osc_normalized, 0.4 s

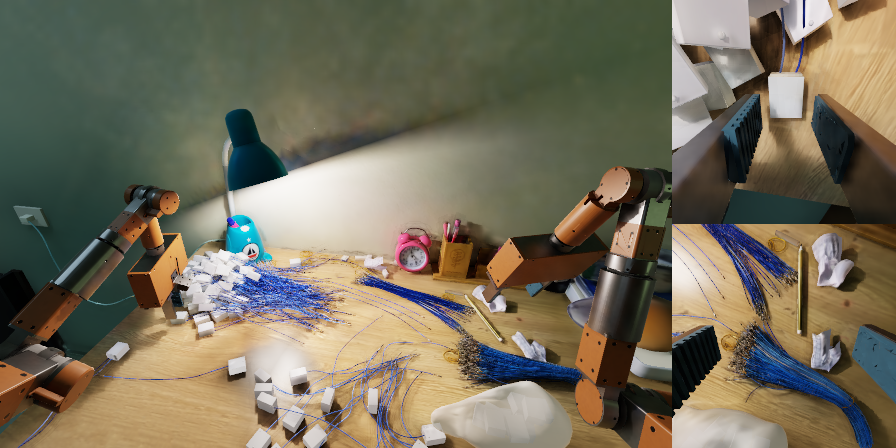R 548 -347 158, 37 7 -93, 18 -98 -1, 88. L 633 386 42, 1 0 -100, -100 -4 -1, 33. Base. Camera 51 3 574, 88 0 -47, 0 -100 0

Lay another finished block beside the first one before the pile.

[0.000, 0.000, 0.000, 0.000, 0.000, 0.000, -1.00, -0.004, 0.000, -0.034, 0.001, 0.004, 0.001, 0.26, 0.000, 0.000, 0.000]
